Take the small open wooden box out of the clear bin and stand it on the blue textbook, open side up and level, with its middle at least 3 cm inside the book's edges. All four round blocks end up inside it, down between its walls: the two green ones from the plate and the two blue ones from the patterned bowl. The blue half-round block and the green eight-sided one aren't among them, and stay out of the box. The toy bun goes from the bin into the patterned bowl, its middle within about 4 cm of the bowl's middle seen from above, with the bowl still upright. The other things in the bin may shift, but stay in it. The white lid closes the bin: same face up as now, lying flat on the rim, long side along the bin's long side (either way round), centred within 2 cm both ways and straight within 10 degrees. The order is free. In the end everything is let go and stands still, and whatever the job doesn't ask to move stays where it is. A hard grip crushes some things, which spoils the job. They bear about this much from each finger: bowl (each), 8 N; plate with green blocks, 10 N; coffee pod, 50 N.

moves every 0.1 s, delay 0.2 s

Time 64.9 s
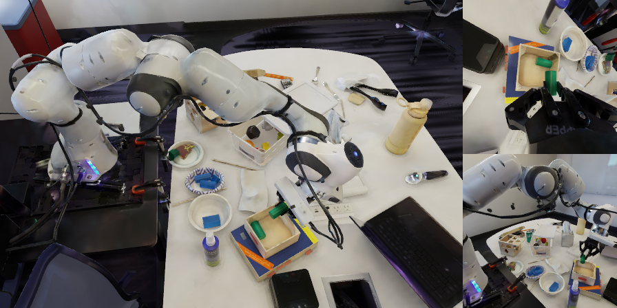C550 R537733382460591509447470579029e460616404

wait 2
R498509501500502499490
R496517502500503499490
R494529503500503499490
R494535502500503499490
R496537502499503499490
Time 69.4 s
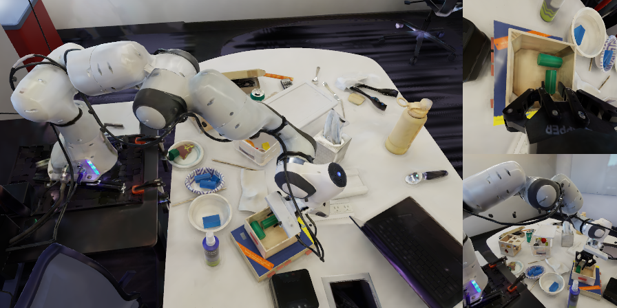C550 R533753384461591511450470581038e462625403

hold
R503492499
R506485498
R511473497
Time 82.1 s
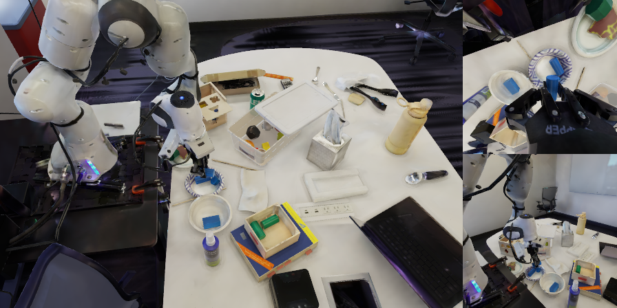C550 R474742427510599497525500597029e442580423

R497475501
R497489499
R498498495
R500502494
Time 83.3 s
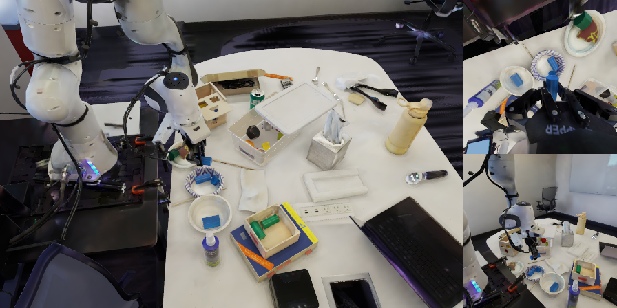C550 R472728428511599497524500597029e424566433

R501502499
R500502499
hold
hold
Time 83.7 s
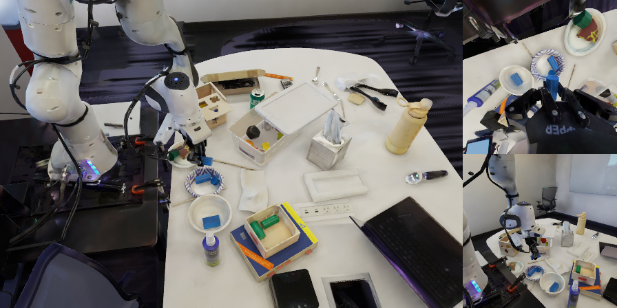C550 R473729428511599498524500597029e425567433

hold
hold
hold
hold
hold
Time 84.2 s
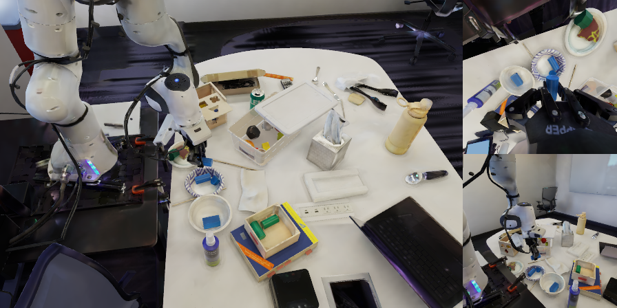C550 R473729427511599498524500597029e425567433

hold
hold
hold
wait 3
R505500500501502500490e502501497
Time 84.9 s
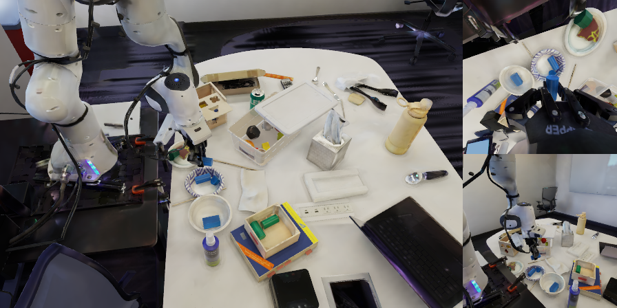C550 R473729428511599497524500597029e426567432

R520503499503507499490e508505493
R542506495507514498490e518510487
R567510487511521498490e529518479
R589514475515528498490e539526471
R605518459517533498490e546534463
R611519438518535497490e548541456
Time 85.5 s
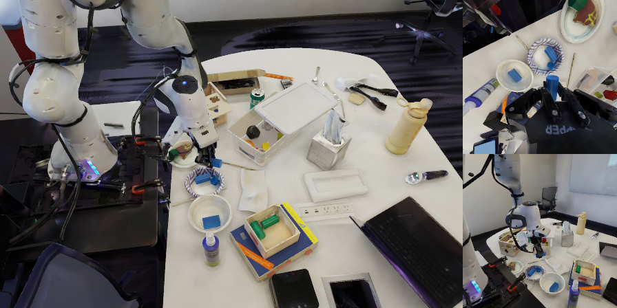C550 R484728426515599501536493593029e429569429

R609521419517536498490e547546451
R576519437512526499490e536537464
R567519431511524500490e531539463
R558517428510524500490e526538464
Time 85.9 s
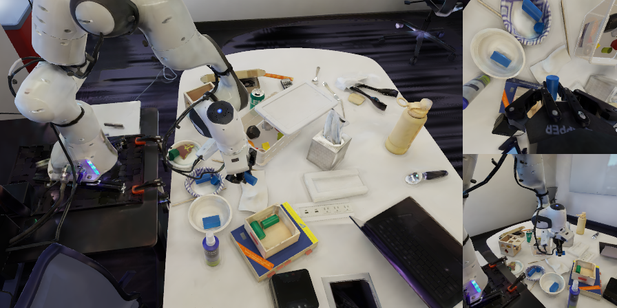C550 R514730408522597511564477573029e438577417

R555513422510523500490e522538463
R546511424508520500490e518535465
R531511442506515501490e513528474
R518511468504508502490e510520485
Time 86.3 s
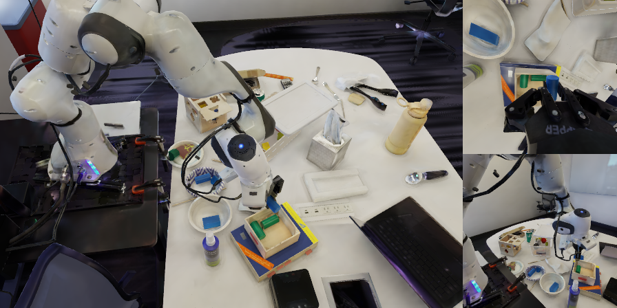C550 R531732385528595514579469553029e445586406

R509510491502504503490
R504508503502501503490
R502506506501500503490
R500504505501500503490
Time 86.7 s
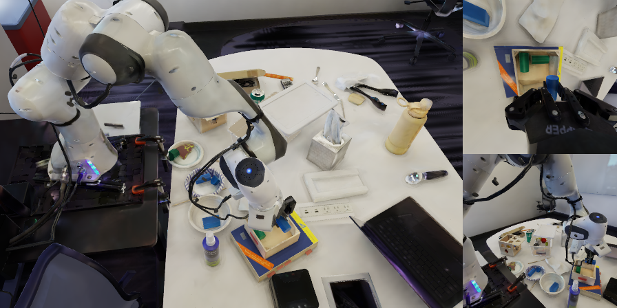C550 R537733373531594515583465544029e447591399

R500504504501500503490
R499504503
R499503500
R499502499
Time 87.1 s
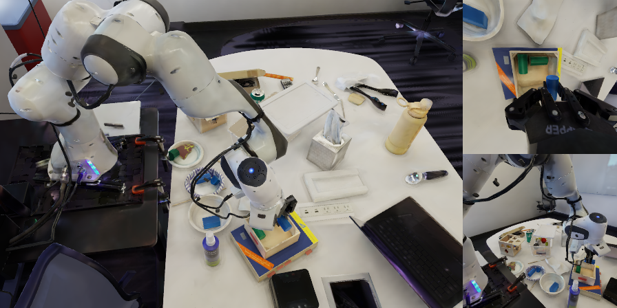C550 R538734374530594516584466543029e447591400

R499501498
hold
hold
hold
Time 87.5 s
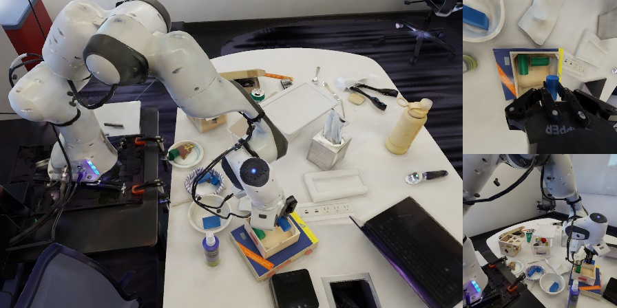C550 R537735374529594516584467543029e448592400

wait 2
R501508501
R502517502
R503528503
R505535503
R508536503
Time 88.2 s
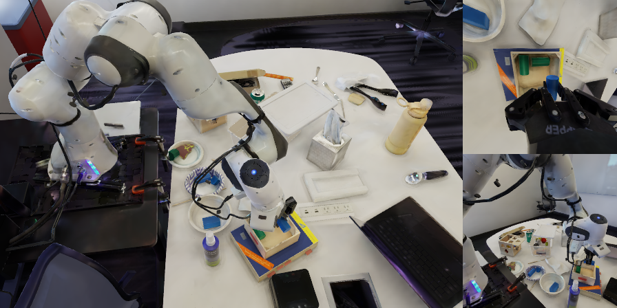C550 R537736374528595516584468543029e448593400

R509526501
R509522499499500497490
R509517498499500497490
R508515498499500497490
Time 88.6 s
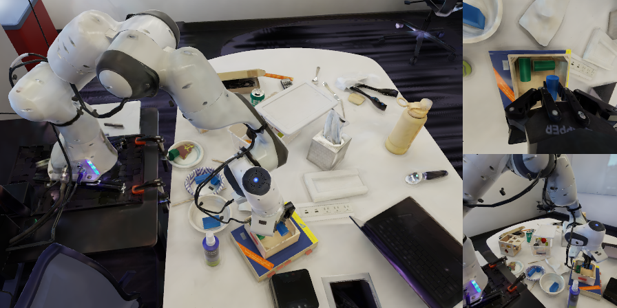C550 R537746376526595516585469543029e452600399

R507513498499500497490
R506512498499500497490
R506511499499499497490
R506511499499499496490
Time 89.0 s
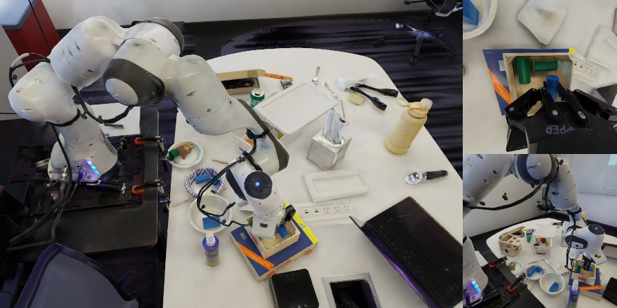C550 R538750376526595516585469543029e454603398

R506510499499499496490
R505509499499500496490
R504506498499500497490
R504503497499500497490
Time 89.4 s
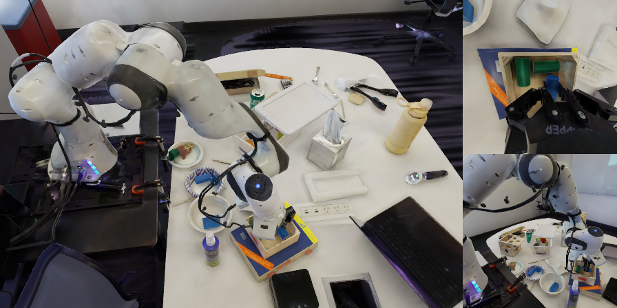C550 R539753376526595516585469543029e455606398

R504501497500500497490
R503500497499500497490
R503500498500500497514
R502500498500500497509
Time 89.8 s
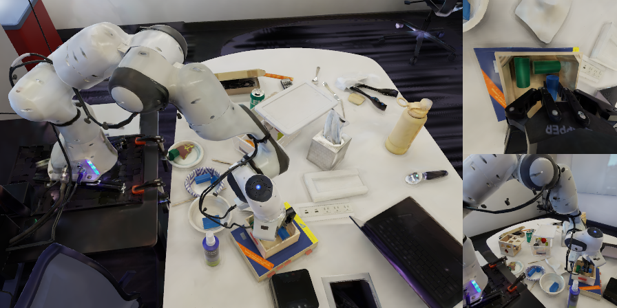C550 R539754376526595516585469543029e455607398

R502500498500500497509
hold
hold
hold
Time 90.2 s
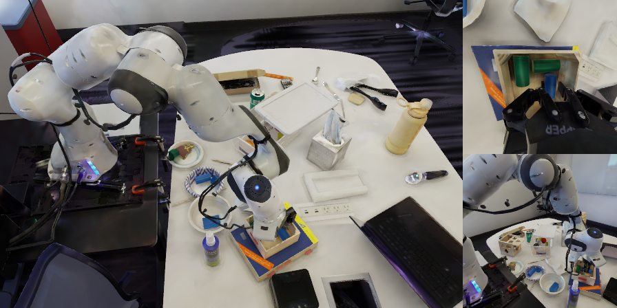C550 R540754375528595515584468543038e455607397

hold
hold
hold
hold
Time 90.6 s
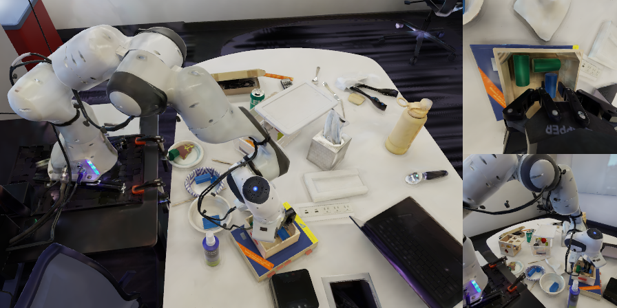C550 R540754375529594516584467543038e455607396

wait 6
R496492499
R494483498
R491469496
R487455495
R484437496
R481425498
R479425502502499503518
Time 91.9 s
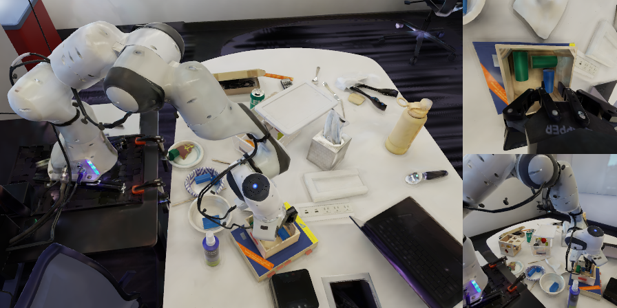C550 R540749373531594514584466543038e453604397

R478430504502500503518
R479452507502500504516
R480473508501500505507
R482489508501500505500
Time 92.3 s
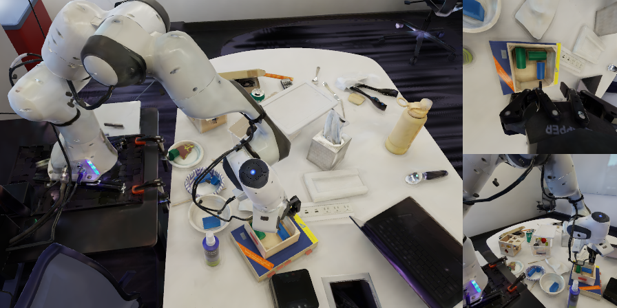C550 R540730371533593514582464544052e447591400

R485497506501500505500
R487498505501500504500
R489496503501501504500
R492495503501501503500
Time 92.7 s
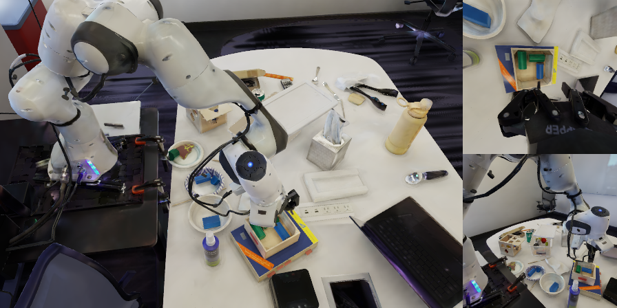C550 R537726372532594515583465544056e444587401

R495494503
R497495502
R499497501
hold
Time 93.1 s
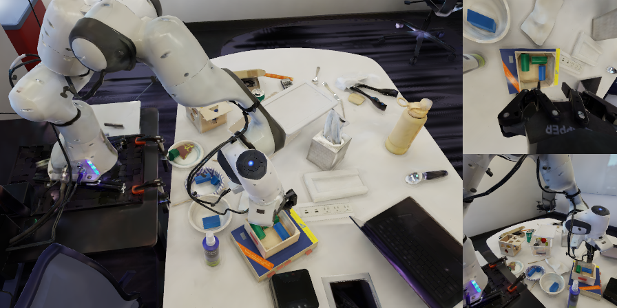C550 R535726373529594515584467543056e443585402

hold
R501502500
R501502500
R502502500
R502502499
R502502499
R502502499
R502502499
R502502499
R502502499
R502502499
R502502499
R502501499
R502501499
R502501499
R502500499
hold
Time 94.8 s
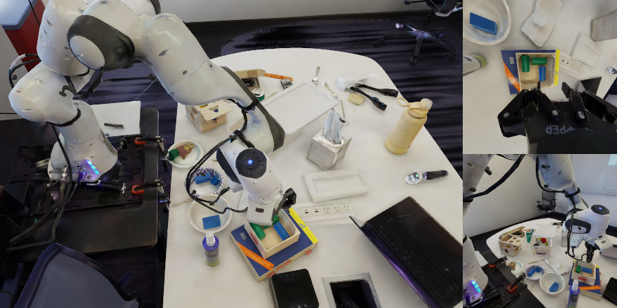C550 R535725373529595516584467543056e443585402

hold
hold
hold
R498501503500498500500e500500501
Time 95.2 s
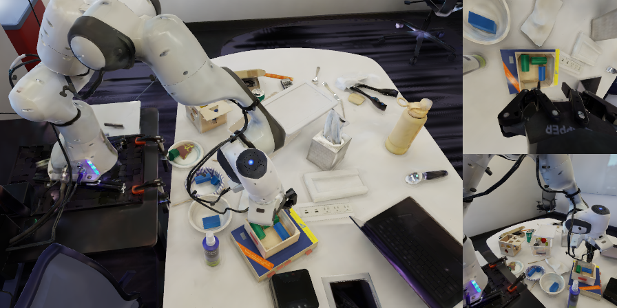C550 R535725373529595516584467543056e443585402

R494504511499494501500e500499503
R487509523499488502500e500497506
R478515538498481503500e500496511
R467519552498474503500e499493515
R457521562498467504500e498491519
R448521568498463504500e496489521
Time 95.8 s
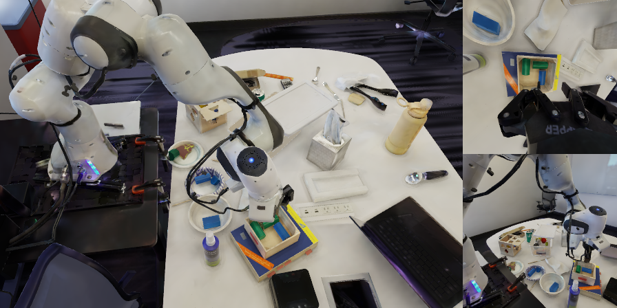C550 R533728379525595517579469553056e444585404

R440519571498459504500e494486523
R432516571499457503500e491484524
R426512569499455503500e489481525
R422508564500455502500e486480525
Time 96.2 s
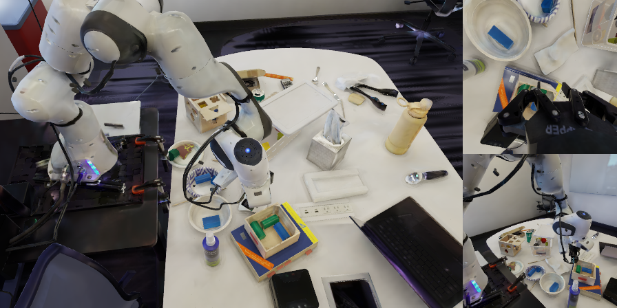C550 R520738398513597523556474579056e445585409

R420504558501456501500e485479524
R421501551502458501500e484479523
R425498543502461500500e483480521
R432495535503465500500e483481519
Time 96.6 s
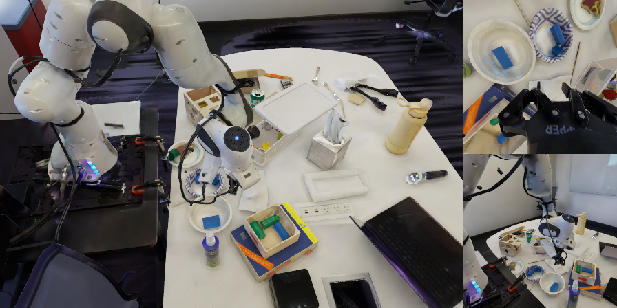C550 R499744417497597526516475595056e445583416

R441493528503471499500e484482516
R453491520502477499500e484483513
R466490513502484498500e486485509
R480489507501491498500e487487505
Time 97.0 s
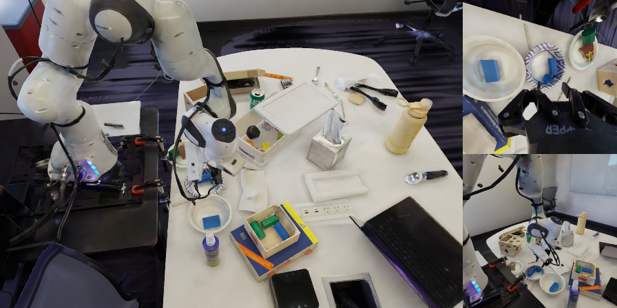C550 R480747428485595526483472594056e443581421

R490488503500495497500
R495489501500498497500
R496489501500499497500
R496490501
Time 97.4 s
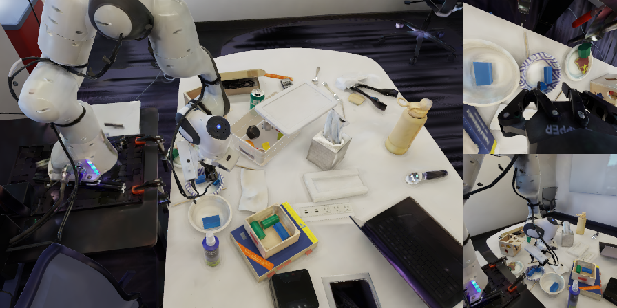C550 R474747431482595526474470592056e442580423

R496490501
R497491501
R498492501
R499495500
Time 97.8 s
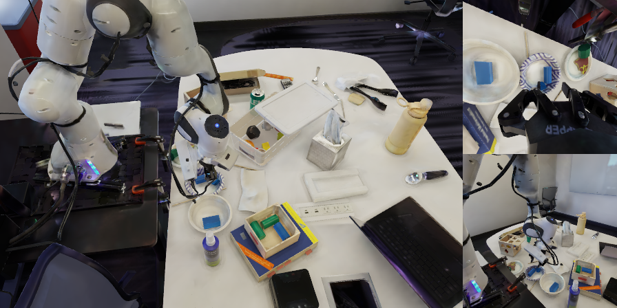C550 R474746431483595525473471592056e441579423

hold
hold
R501503500
R501503500
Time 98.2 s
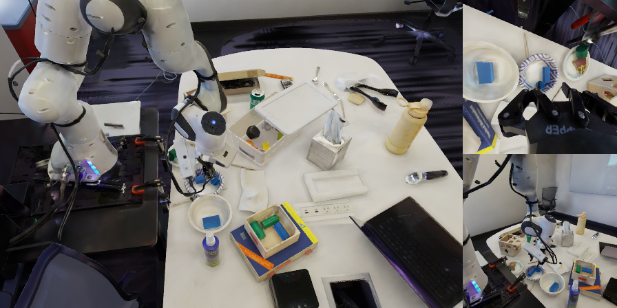C550 R473744431484595525472471592056e439577423

R501503500
R501503500
R501503500
R501503500
R501503500
R501503500
R501503500
R501503500
R502502500
R502501500
hold
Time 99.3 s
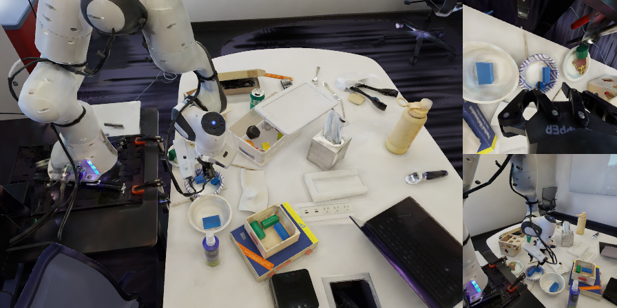C550 R473744431484595525472471592056e440577423

hold
hold
hold
hold
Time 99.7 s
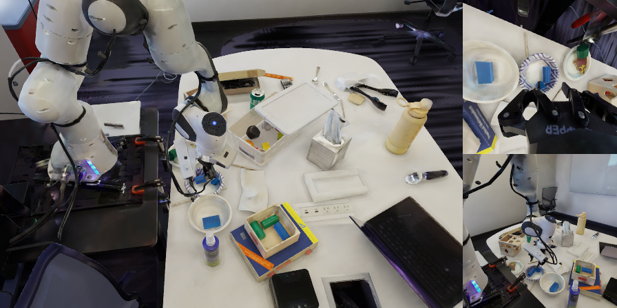C550 R474744431484595525472471592056e440578423

R498505500502500499484
R497511501504499498484
R494525502507499495487
R493536502509498494500
R494532501508499495500
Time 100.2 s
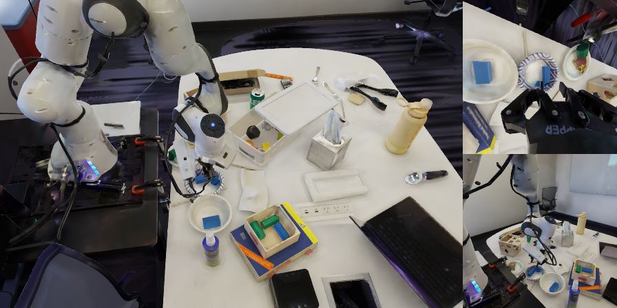C550 R473746432486595528472469591042e441579420

R496534503506499497500
R499531506504499498500
R501528510502499498500
R501521509
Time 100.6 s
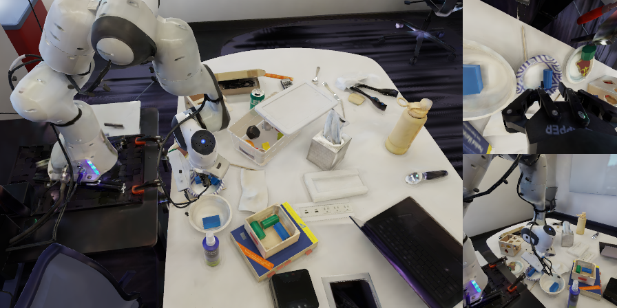C550 R471754432490593535470464588041e446586410

R501518508
R501516506
R501514504
R501512503
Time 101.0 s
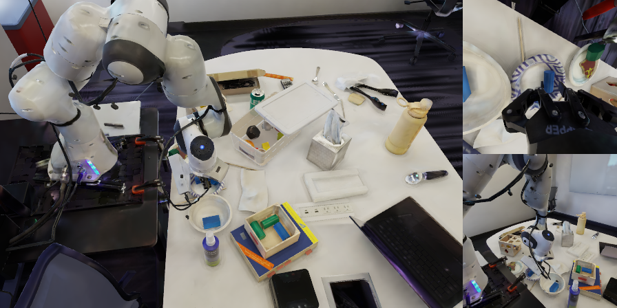C550 R470760434491593536469463588041e450593406

R500511502
R500511502
R500511503
R500510502
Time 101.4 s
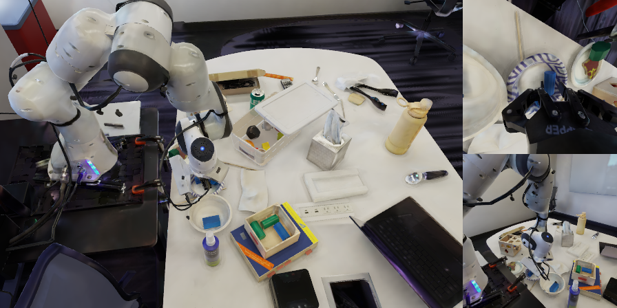C550 R470763436491593536469463588041e452597405

R500508501
R500505500
R500503499
hold
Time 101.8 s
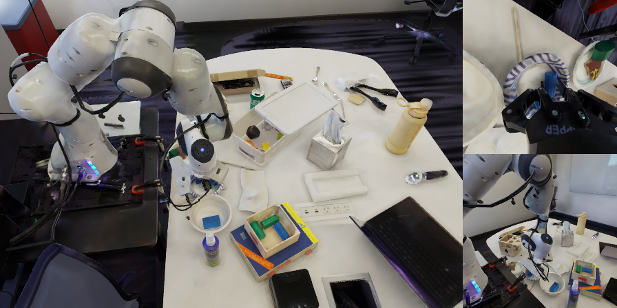C550 R470766436491593536469463588041e453599404

hold
hold
R500501500500499500460
R500501500500500500460
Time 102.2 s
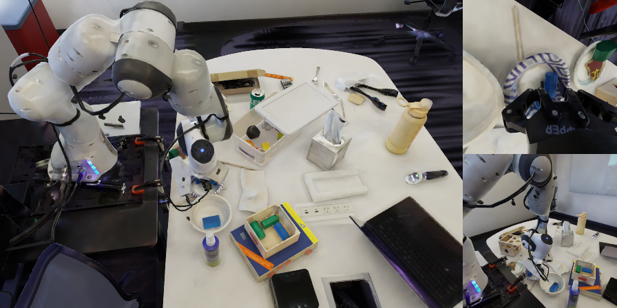C550 R470766436491593536469463588041e454600403

R500500500500500500462
R500500500500500500471
R500500500500500500472
R500500500500500500472
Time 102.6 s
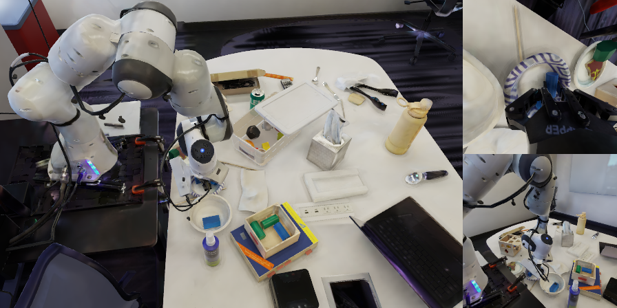C550 R470766436491593536468463587029e453600403

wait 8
R500493497
R501485495
R502472491
R502459488
R501440488
R498425490
R495415492
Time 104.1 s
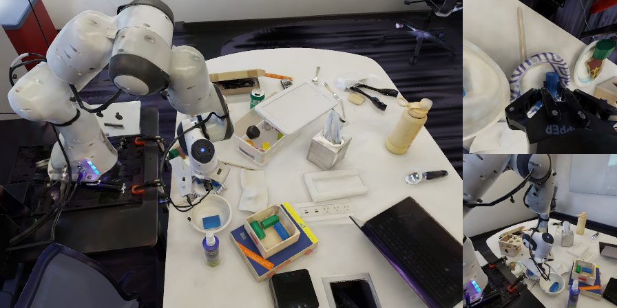C550 R472763434492593536468464588029e451596405

R491430497
R488429497499500503490
R486437498499500504490
R486441497499500504490
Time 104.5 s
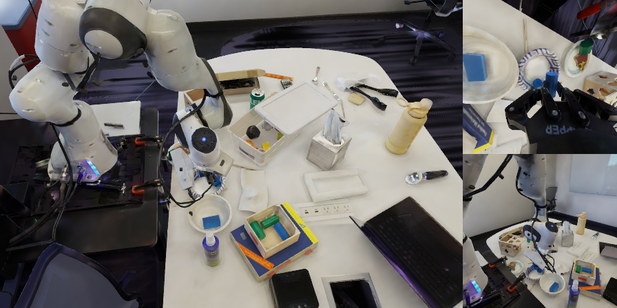C550 R475745431494593536467464587029e441580411

R487455498500500503490
R486468500
R486481501500500503490
R486488502499500504490
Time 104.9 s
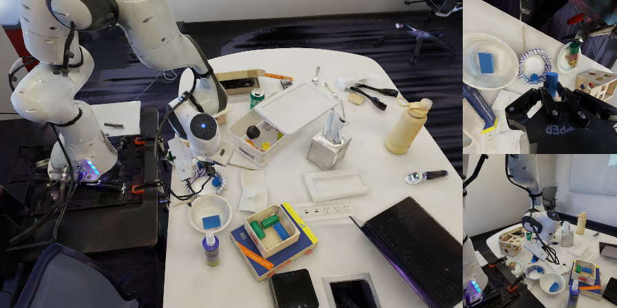C550 R475732430493593536467464587029e430570415

R488491502499500504490
R489492503499500504490
R492491502
R495492502
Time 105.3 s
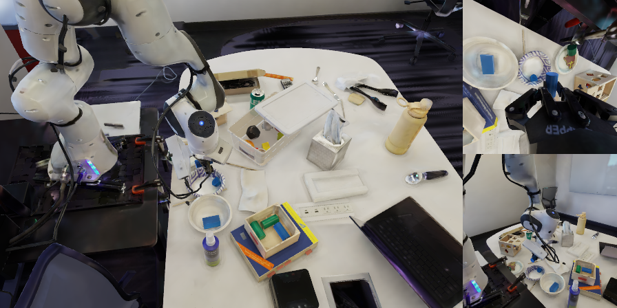C550 R474731430492593536467463587029e427568416

R498494500
R499497500
hold
R500502499
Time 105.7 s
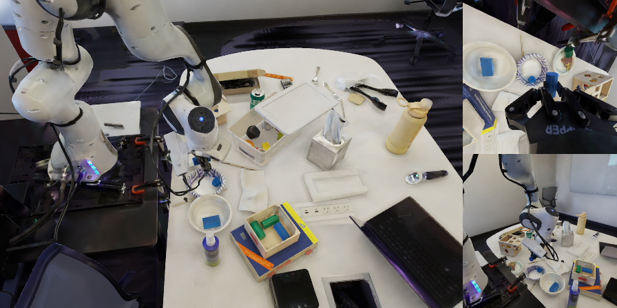C550 R472728430490593536468463587029e425566418

R501503499
R501503500
R501503500
R501503500
R501503500
R501503500
R501503500
R502503500
R502502500
R503502500
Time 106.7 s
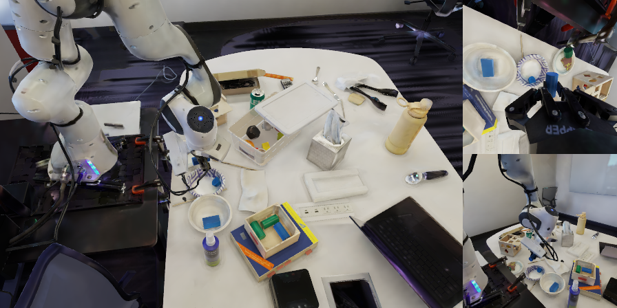C550 R471728430490593535468463587029e424566418

R503501500
R502501499
hold
hold
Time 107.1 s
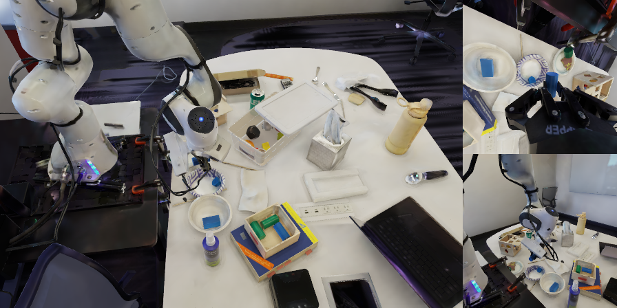C550 R472729430490593536469463587029e425566418

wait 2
R502500498e500500499
R507500494499499499490e502501498
R515502489497499499490e505504496
R524503481495498499490e510506494
R533505473493498499490e514510492
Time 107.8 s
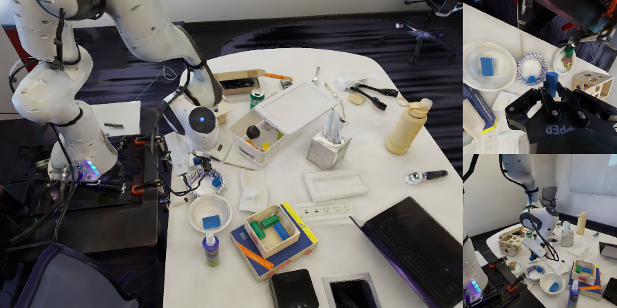C550 R473729430490593535468464587029e425567418

R541507467491499499490e518513490
R547509460489499498490e521516489
R552510455488499498490e524518488
R556511449486499497490e526521487
